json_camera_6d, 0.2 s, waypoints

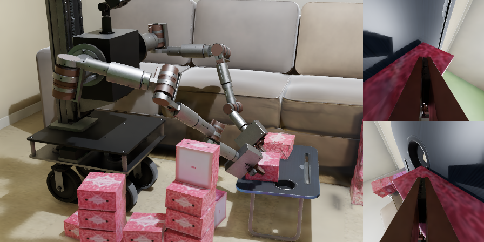R 340 215 1843, 80 45 39, -60 67 44, 0. L 387 151 2004, 55 74 -38, 60 -67 -44, 0. Camera 1142, 0 -94 -34
{"right": {"position": [0.340, 0.215, 1.843], "rotation": [0.060, 0.588, -0.807, -0.596, 0.669, 0.443], "gripper": 0.000}, "left": {"position": [0.387, 0.151, 2.004], "rotation": [0.582, -0.017, 0.813, 0.595, -0.673, -0.440], "gripper": 0.000}}

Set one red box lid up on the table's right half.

{"right": {"position": [0.341, 0.217, 1.844], "rotation": [0.056, 0.588, -0.807, -0.600, 0.666, 0.444], "gripper": 0.000}, "left": {"position": [0.387, 0.154, 2.004], "rotation": [0.582, -0.019, 0.813, 0.596, -0.671, -0.442], "gripper": 0.000}}
